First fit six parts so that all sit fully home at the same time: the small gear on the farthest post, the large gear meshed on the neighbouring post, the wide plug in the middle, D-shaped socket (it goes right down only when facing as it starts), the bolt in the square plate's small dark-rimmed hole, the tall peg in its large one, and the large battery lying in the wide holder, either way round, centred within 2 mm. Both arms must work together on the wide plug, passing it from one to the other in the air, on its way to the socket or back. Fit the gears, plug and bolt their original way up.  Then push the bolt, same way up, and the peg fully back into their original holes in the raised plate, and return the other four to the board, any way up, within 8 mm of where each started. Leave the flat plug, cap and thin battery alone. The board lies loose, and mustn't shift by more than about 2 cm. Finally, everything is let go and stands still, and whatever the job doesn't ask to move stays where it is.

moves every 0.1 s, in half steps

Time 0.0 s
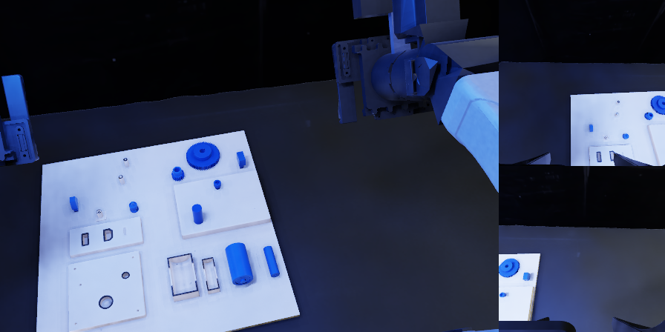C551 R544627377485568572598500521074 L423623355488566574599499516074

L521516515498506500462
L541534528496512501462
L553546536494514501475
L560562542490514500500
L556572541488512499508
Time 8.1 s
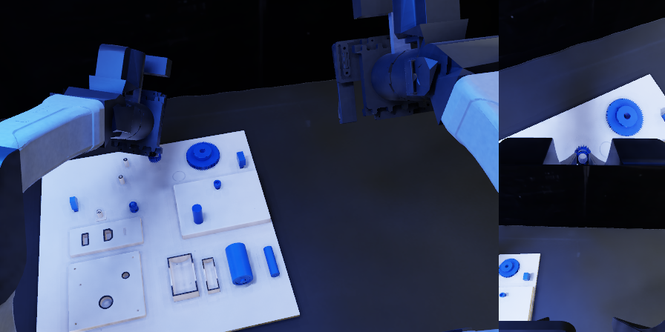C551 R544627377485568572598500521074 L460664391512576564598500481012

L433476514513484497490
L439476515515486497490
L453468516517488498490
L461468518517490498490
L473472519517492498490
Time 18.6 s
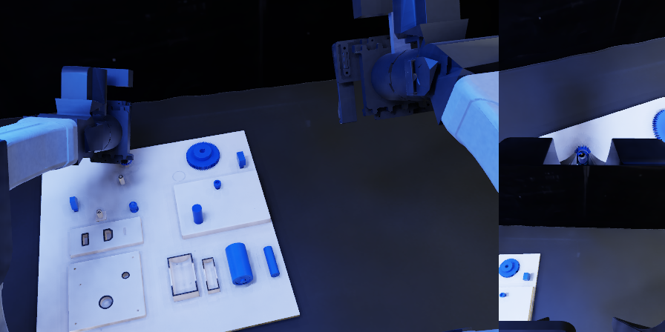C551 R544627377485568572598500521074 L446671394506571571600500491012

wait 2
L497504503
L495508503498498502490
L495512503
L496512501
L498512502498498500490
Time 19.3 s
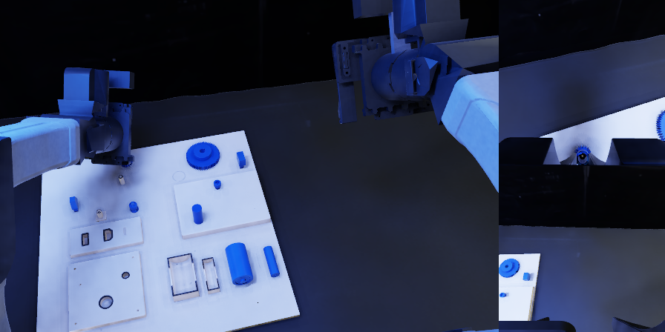C551 R544627377485568572598500521074 L446673395505572570600501492012

L498510502
L497508503494498501490
L497504503492500500490
L498504502487500501490
L498502502487500501490
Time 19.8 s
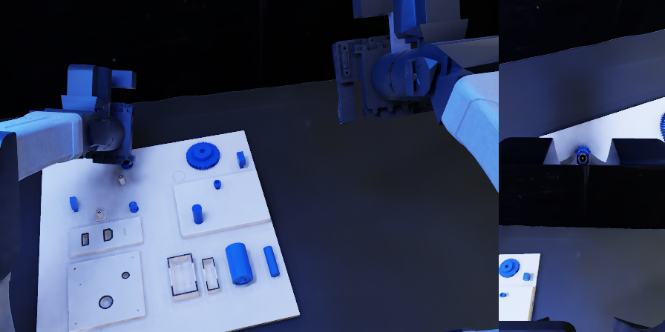C551 R544627377485568572598500521074 L446675395505575566600501492012

L500502500492500500490
L498500500
hold
hold
L500496500500500500540
L500494500500500500540
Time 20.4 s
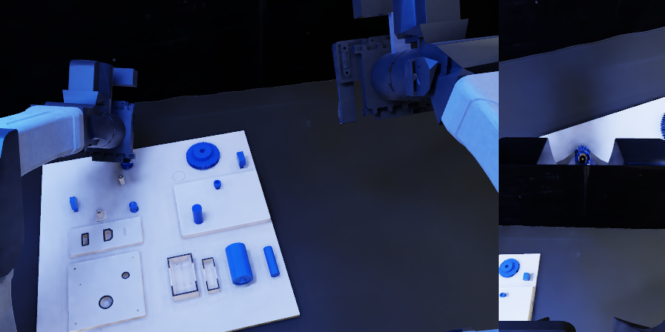C551 R544627377485568572598500521074 L446675395505577564600501492027

L500482500500500500535
L499474496498500500513
L499462494
L498454489
L507448487
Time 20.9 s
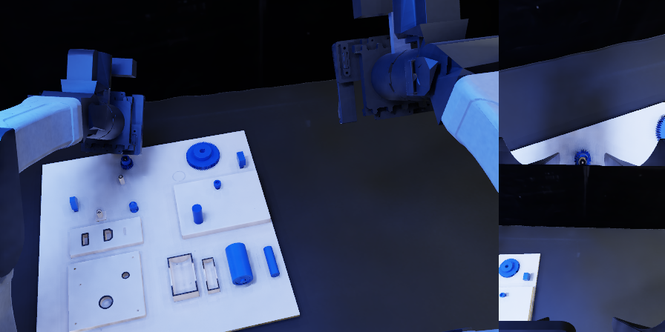C551 R544627377485568572598500521074 L446671397505577564600501492051

L516440485498504500500
L542448487498508500500
L568454489500514500500
L588468491500518500500
L595482488498520500500
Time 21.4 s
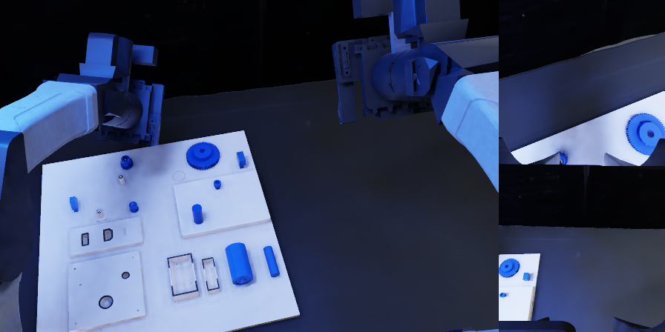C551 R544627377485568572598500521074 L457665397510577564599501483051

L590492491496518499500
L556502490494512499500
L550514489492510500500
L546520486489510502500
L550518489491510502500
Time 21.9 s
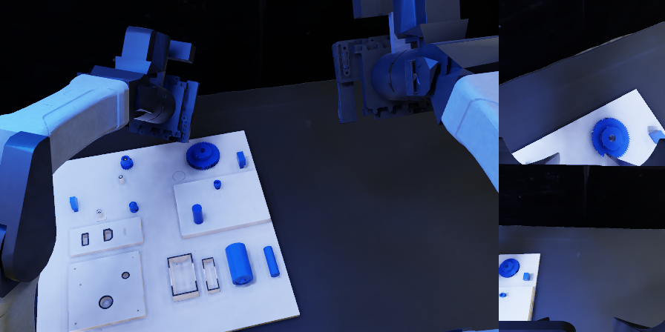C551 R544627377485568572598500521074 L469663398516576563597501475051

L550512489494510501500
L540510486494508501500
L527512490494506501500
L516516491494504501500
L515520489494502501500
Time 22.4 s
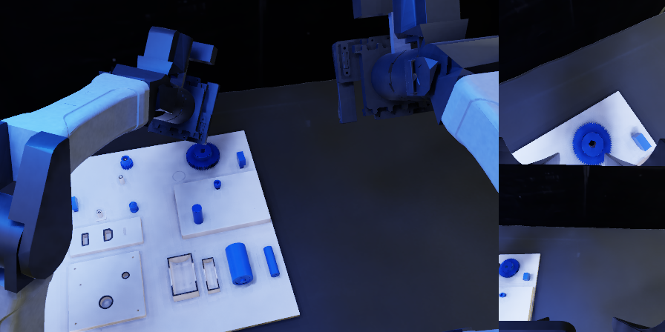C551 R544627377485568572598500521074 L477665398519577561595501469051

L517522487494504501500
L519520488494504501500
L520518492496504501500
L518514494
L511510494
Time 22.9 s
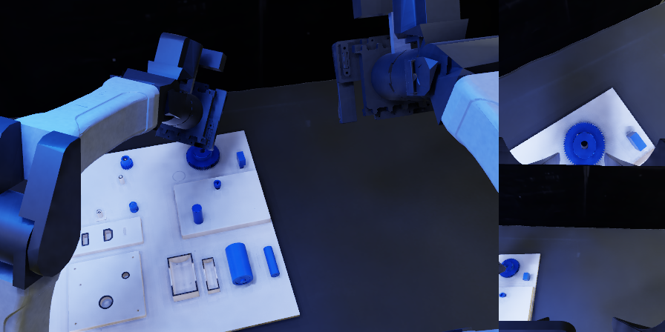C551 R544627377485568572598500521074 L480667397520578559594501467051

L507506495
L503504497
L503504497
L503504497
L503504497
L503504497
L503504497
L503504497
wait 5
L497512505
L498522510
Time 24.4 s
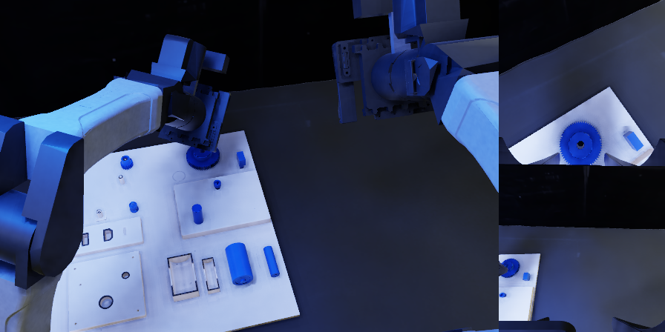C551 R544627377485568572598500521074 L481669397520579558594500467051

L497526514
L498520518
L497508522
L499496524507500497500
L501494523507500497500
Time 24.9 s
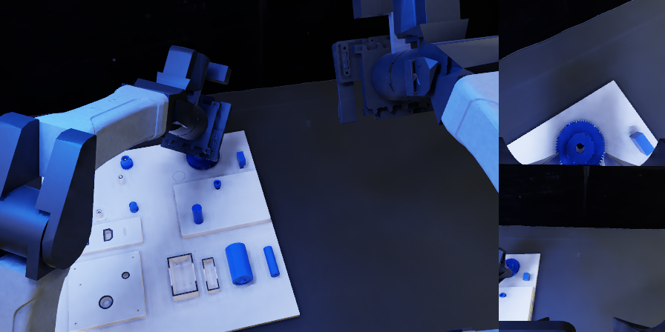C551 R544627377485568572598500521074 L481675397519581556594500467051

L502498521507500497500
L500502516507500497500
L499500514507500497500
L497498514507500497500
L498498510
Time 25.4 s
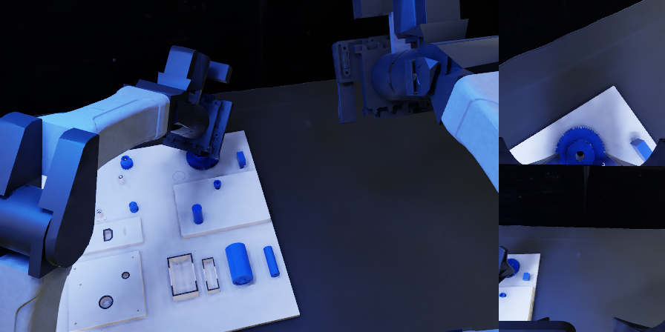C551 R544627377485568572598500521074 L482675399520579558594500467051

L497500505
L495502503
L495502503
L496502501
L494502501
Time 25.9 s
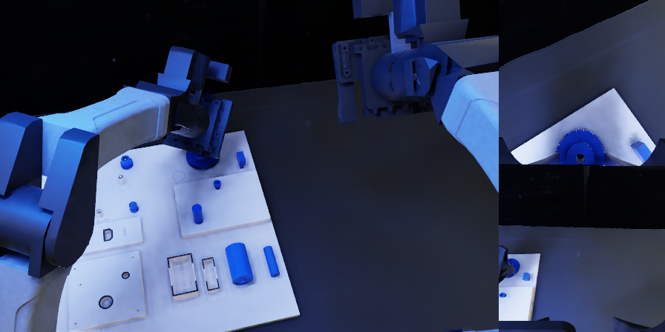C551 R544627377485568572598500521074 L482675399520578559594500467051

L496500501
L496498501
hold
hold
hold
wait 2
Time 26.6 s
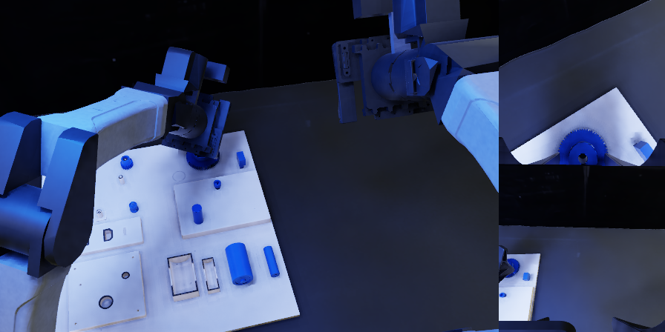C551 R544627377485568572598500521074 L481676399520579558594500467051

L500498500500500500460
L500498500500500500460
L500498500500500500462
L500498498500500502470
L500498498500500502471
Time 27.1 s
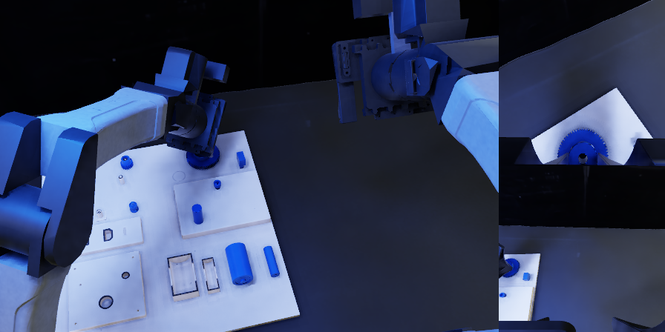C551 R544627377485568572598500521074 L481675399521578559594500467030

L500498498500500502471
L500488498
L500476498
L498464500
L498450502
L490426500502498498490
L480408496504496499490
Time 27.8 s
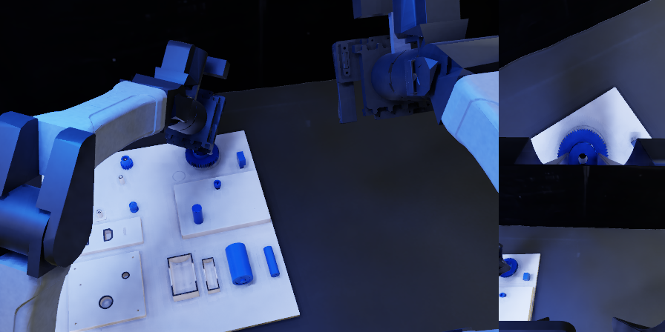C551 R544627377485568572598500521074 L481673399520580557594500467030

L455412482509490498490
L434418475513486497490
L417442467513482497490
L411468468513480499490
L423482479515482499490
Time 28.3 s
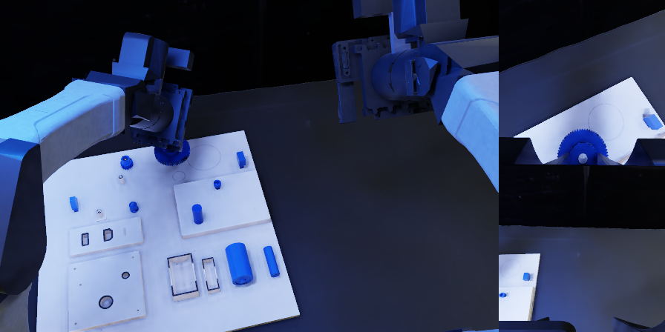C551 R544627377485568572598500521074 L467664391516578560597500475030

L427484480517484498490
L428476484521484497490
L431468489521484497490
L436466494523486497490
L445470498521488498490
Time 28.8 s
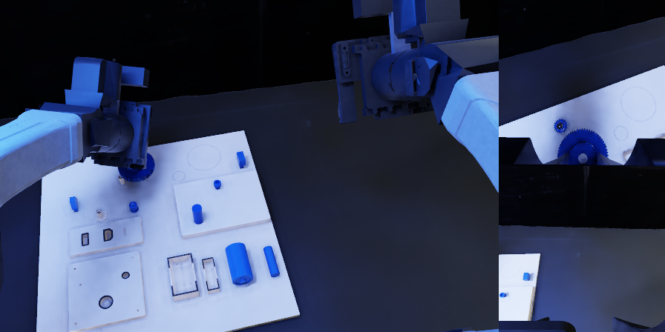C551 R544627377485568572598500521074 L454665385510576564599500485030

L454476496519490498490
L472478504515494499490
L482488506515496499490
L490494510513498499490
L491500504511498498490
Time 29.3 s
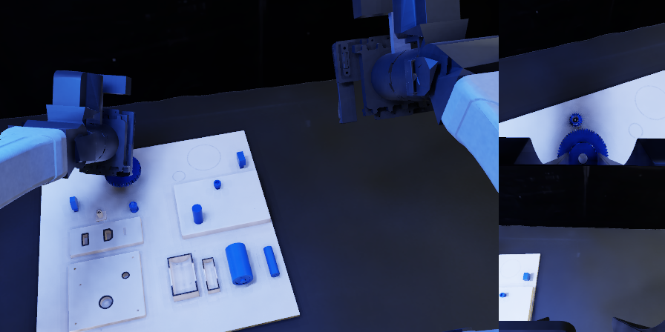C551 R544627377485568572598500521074 L448666383507573568599500490030

L489498506510498500490
L490496508511498498490
L492494508511500498490
L494494509508500500490
L496496509508500500490
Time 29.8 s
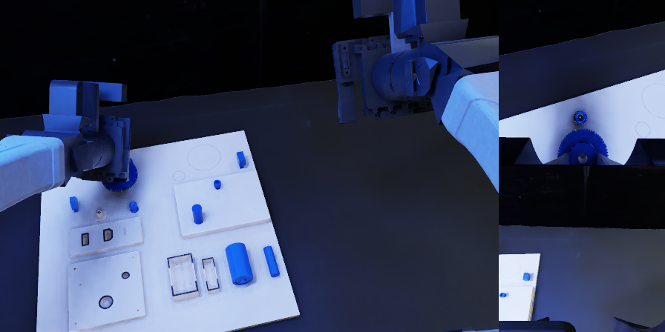C551 R544627377485568572598500521074 L446668383506572569600500490030

L498496508508500500490
L499498506506500499490
L499498504
L501494506
L499496506
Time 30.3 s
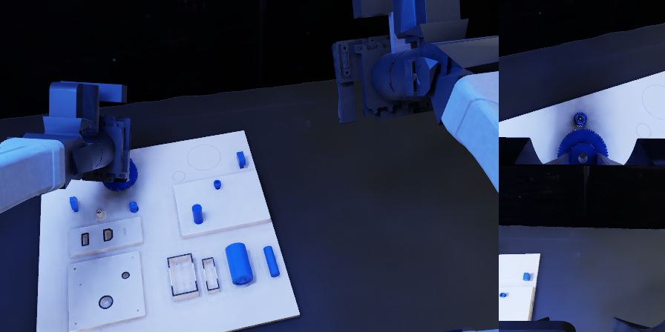C551 R544627377485568572598500521074 L446669383507571570600500490030

L499496506
L499496504
hold
hold
hold
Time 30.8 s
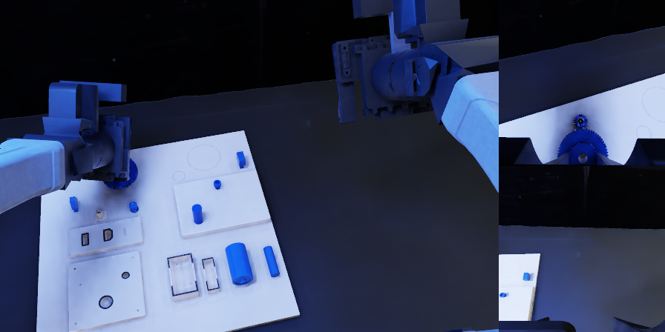C551 R544627377485568572598500521074 L446668384507570571600500490030

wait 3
L498502500
L498508500498498500490
L498510500
L498512502496498501490
L500514502
L500518502
L500520502494498501490
L500524502494498501490
L500520502494498501490
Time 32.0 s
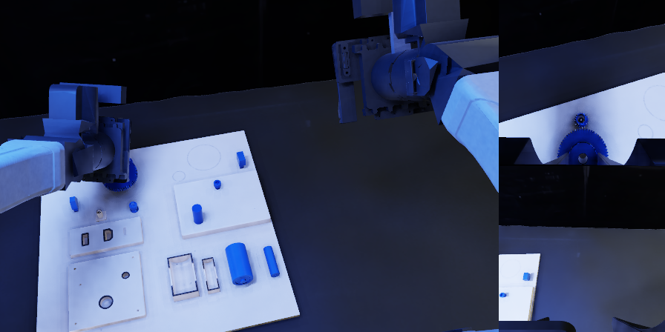C551 R544627377485568572598500521074 L446670383507571570600500490030

L499516504
L499512506
L499512506
L500512508
L500510508
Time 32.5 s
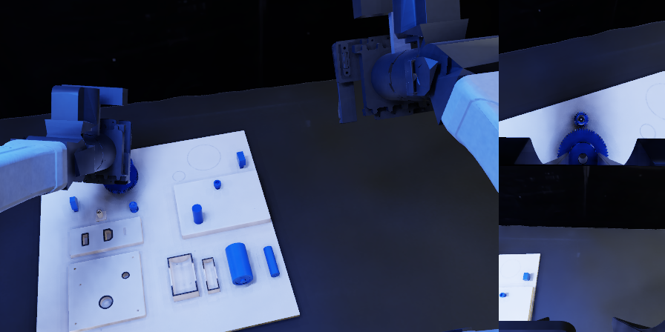C551 R544627377485568572598500521074 L446671384506572570600500490030

L499506506
L499504504
hold
hold
hold
hold
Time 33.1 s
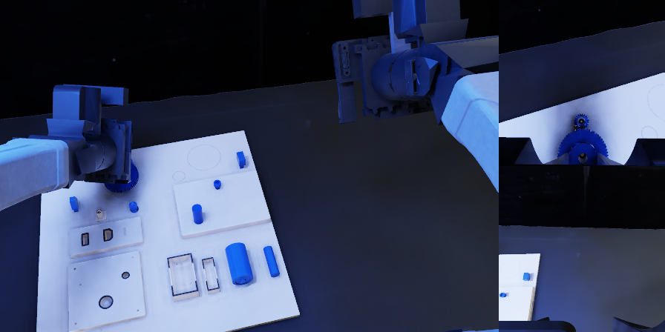C551 R544627377485568572598500521074 L446672384506572569600500491030

hold
hold
hold
hold
hold
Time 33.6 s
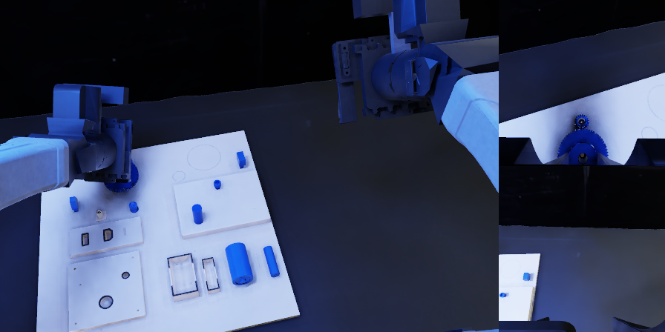C551 R544627377485568572598500521074 L446672385506572569600500491030

L502504498
L504508499
L502514498498500500490
L502518500
L500516500496500501490
L502514500
L502510500496502501490
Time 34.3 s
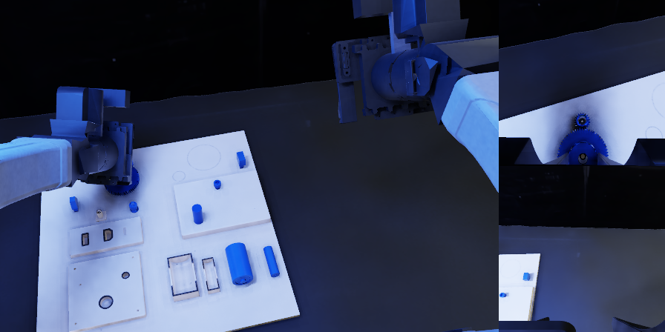C551 R544627377485568572598500521074 L446674385506573568600501491030

L502508500492502500490
L502506500490502500490
L502506500487500501490
L502504498492500500490
hold
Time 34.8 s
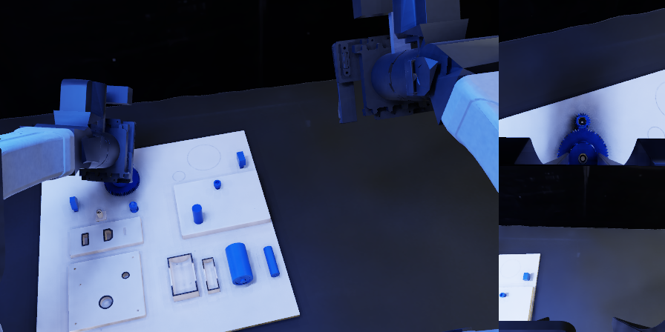C551 R544627377485568572598500521074 L446675385505577563600500491030

hold
hold
L500498500500500500522
L500494500500500500522
L498482500500500500522
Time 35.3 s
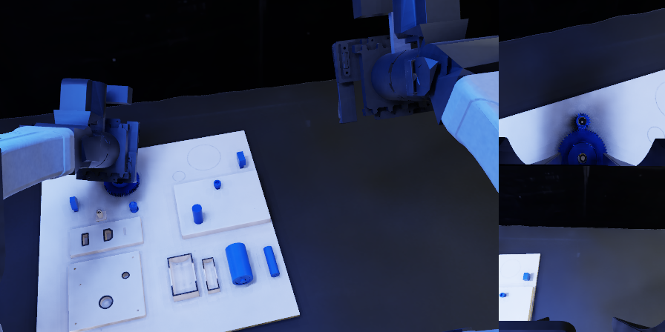C551 R544627377485568572598500521074 L446675385505578563600500491050

L500472500
L500460498
L501450496
L507442495
L515434495502498498500
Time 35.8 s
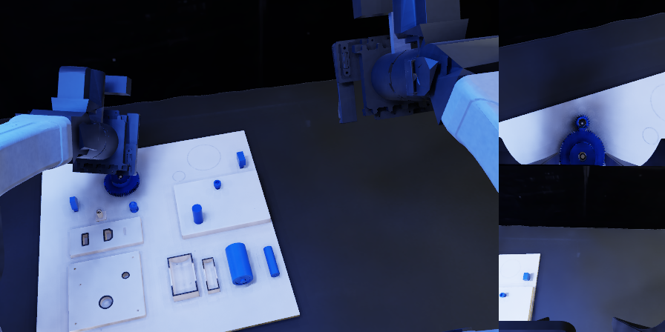C551 R544627377485568572598500521074 L446671385505579561600500491053

L541442501504494499500
L565454502504490499500
L584470500502486500500
L588482501500482500500
L581494504500476500500
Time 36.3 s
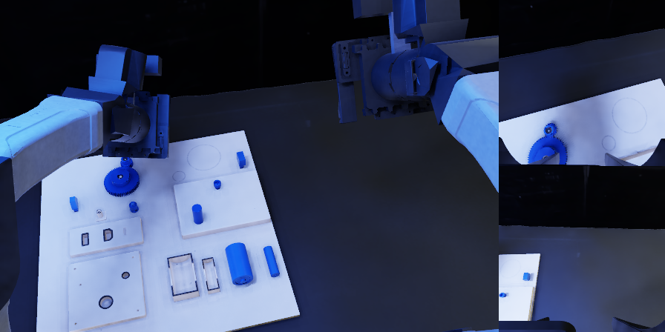C551 R544627377485568572598500521074 L461662388504576564600499495053

L547508500498478502500
L544514497496478501500
L549512499495476503500
L566506507498476502500
L555504502500482502500
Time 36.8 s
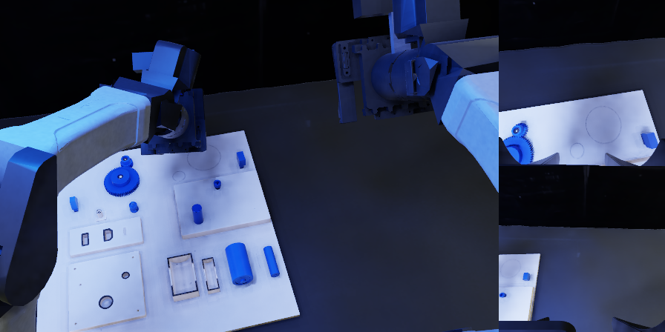C551 R544627377485568572598500521074 L475663390497577564600499506053

L558506497498482502500
L554508498495480503500
L564508506497476503500
L545508500497482503500
L545510492495484503500
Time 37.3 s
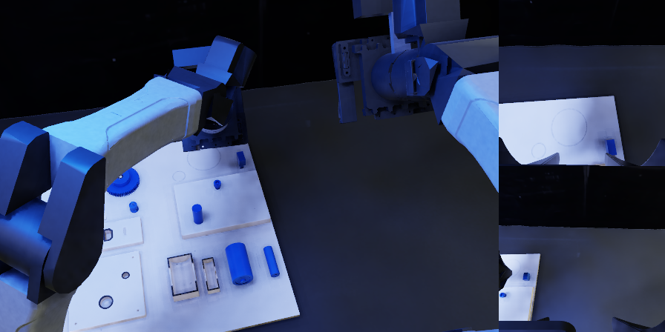C551 R544627377485568572598500521074 L489663392492577564599498514053

L537512492495484503500
L535510500497482503500
L531512499497484503500
L523512491495488505500
L515518489497492505500
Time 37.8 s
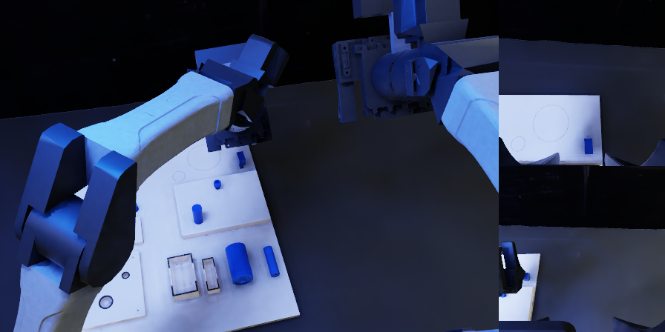C551 R544627377485568572598500521074 L497663393488577563598498521052

L506522491497492505500
L503524495497494503500
L507526497497494503500
L509522498
L513520499
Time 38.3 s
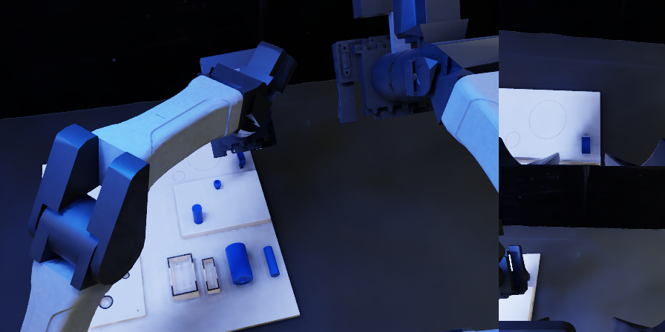C551 R544627377485568572598500521074 L499666393485578561597499525052

L513516497
L509514498
L505510497
L500506498
L500506500
L500504498
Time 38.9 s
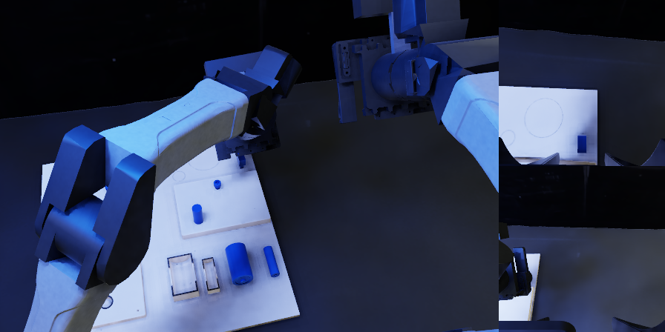C551 R544627377485568572598500521074 L500668392485578561597499525052

L500504498
L500504498
L500504498
L498504500
hold
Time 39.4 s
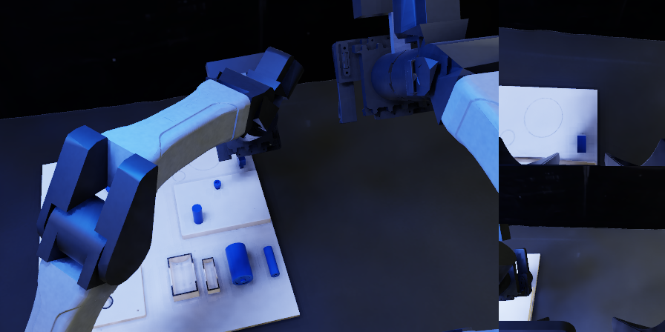C551 R544627377485568572598500521074 L500668392484578561597500525052

hold
hold
L497512505500498500477
L493520511500498500477
L493526515500498500489
L494524517500500498509
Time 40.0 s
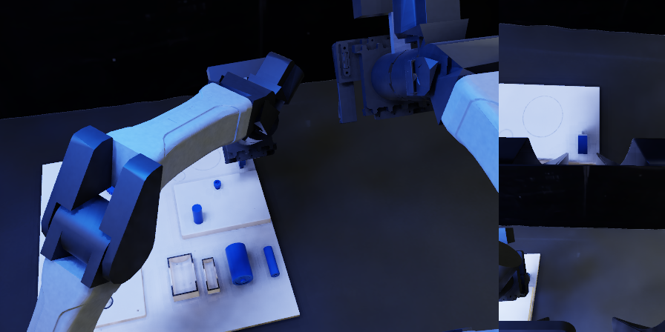C551 R544627377485568572598500521074 L500671392483578560597502525031

L496516520
L495508521
L498510520505500497500
L499514514
L499518512
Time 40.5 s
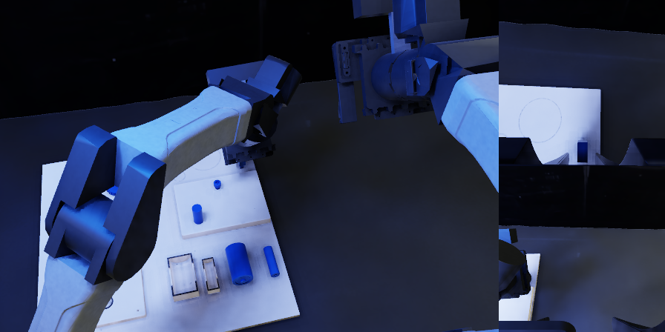C551 R544627377485568572598500521074 L499673394483578560597501526030

L498514508
L496512507
L497512505
L497510505
L495510505
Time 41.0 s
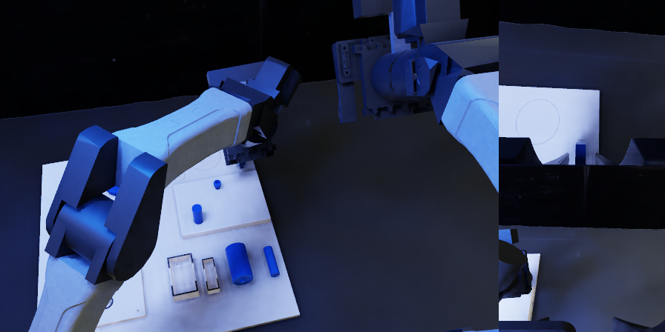C551 R544627377485568572598500521074 L500674394483578561597500526030

L495510505
L495508503
L495506503
hold
hold
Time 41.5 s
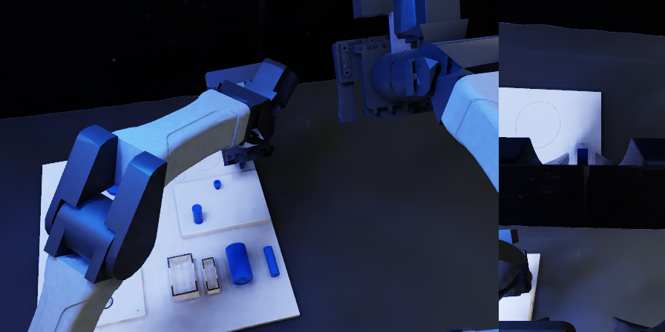C551 R544627377485568572598500521074 L499675395483577561597500526030

hold
L503502497
L503502497
L503502497
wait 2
L500500498498500500469
L500500498498500500469
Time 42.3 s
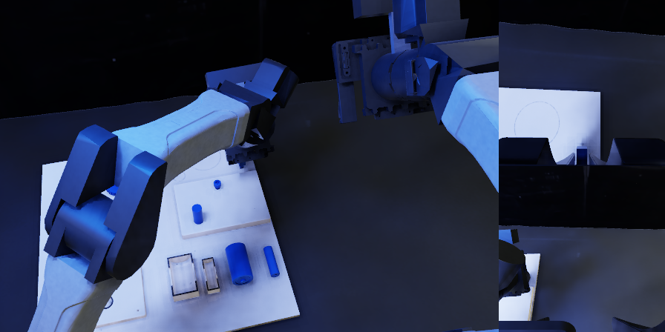C551 R544627377485568572598500521074 L499675395484577561597500526013

L500500498500500500483
L500500498500500500491
L500500498500500500491
L500500498500500500491
L500486500
L498474500
L498462500
L498448500
L491418496
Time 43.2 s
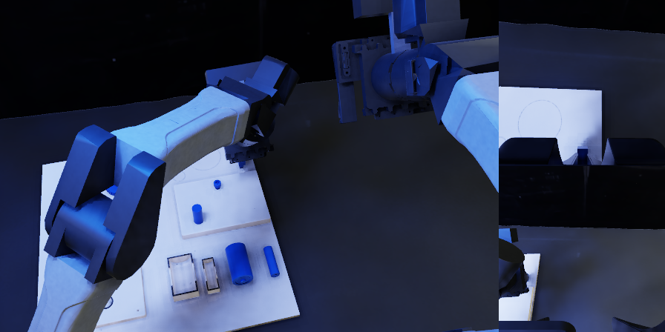C551 R544627377485568572598500521074 L499674394483578560597501525009

L480392489500500498491
L455398472
L437400461501502496491
L434414463503502495491
L434438463503502495491
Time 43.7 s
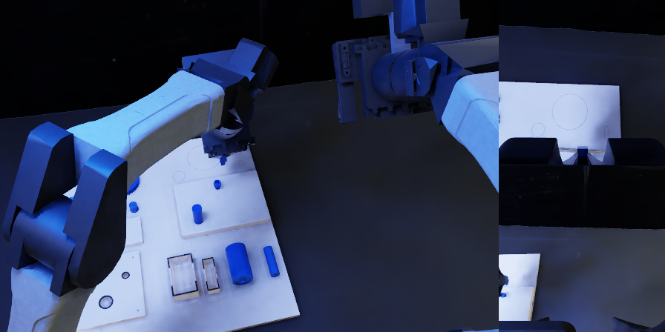C551 R544627377485568572598500521074 L491664388483581557597503525009

L436460463501502494491
L439470460501504494491
L438464466504504493491
L439456470508504492491
L443452473510506492491
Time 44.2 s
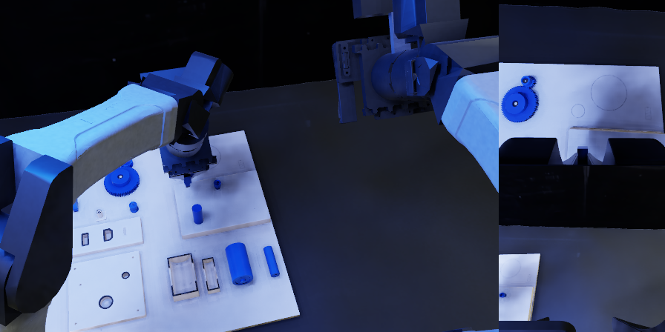C551 R544627377485568572598500521074 L475664376483585550597504525009

L441454472510506492491
L439460470510506494491
L441464470508506493491
L439466468508506493491
L438466468508506493491
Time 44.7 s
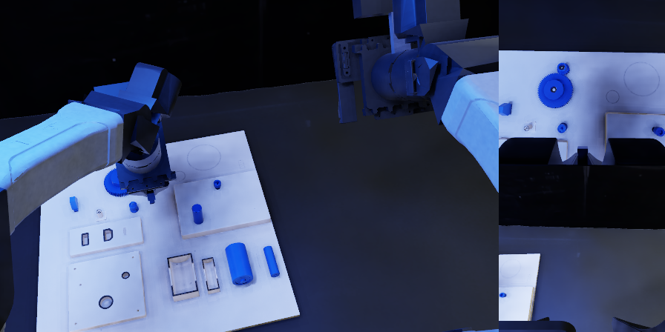C551 R544627377485568572598500521074 L461663366486587548597503524009

L439468468507506495491
L438474468507506495491
L441482470507506495491
L447486472505506497491
L464498486507506497491
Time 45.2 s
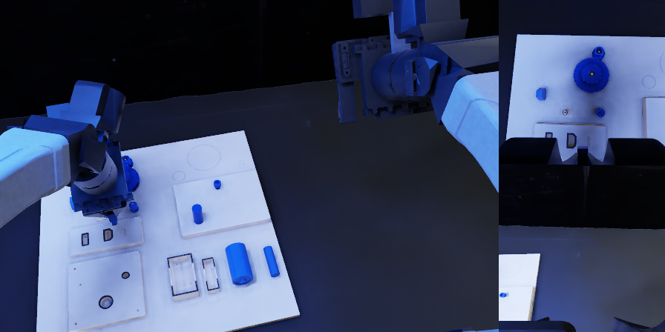C551 R544627377485568572598500521074 L449663358487588545597502524009

L480504498509506498491
L491510504511506498491
L492506508513504499491
L493498513515502499491
L492494517515502499491
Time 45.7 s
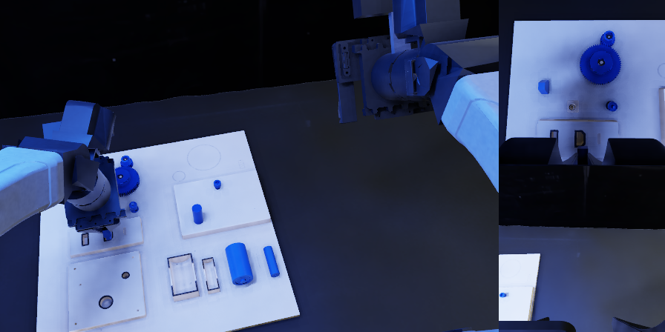C551 R544627377485568572598500521074 L446670354488589543598502522009

L492490517515502499491
L494488517513502499491
L495488515513500499491
L497488516513500499491
L497490514510500500491
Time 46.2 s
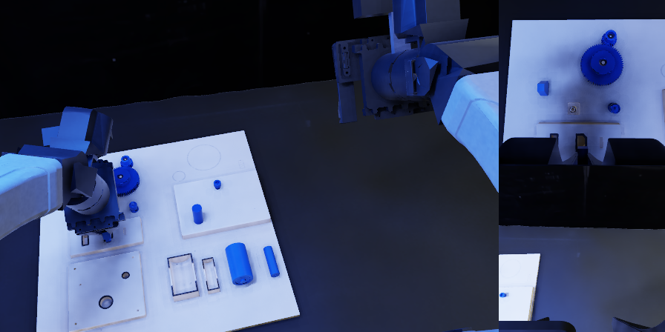C551 R544627377485568572598500521074 L445672355489589545598501522009

L497490514510500500491
L497486514510500500491
L497486514508500500491
L497486512508500500491
L497486512508500500491
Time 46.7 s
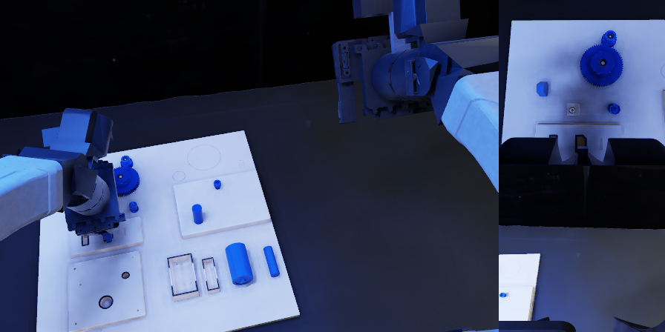C551 R544627377485568572598500521074 L445672355489588546598501521009

L497486512508500500491
L498486510508500500491
L498488508
L499488504
L500492502
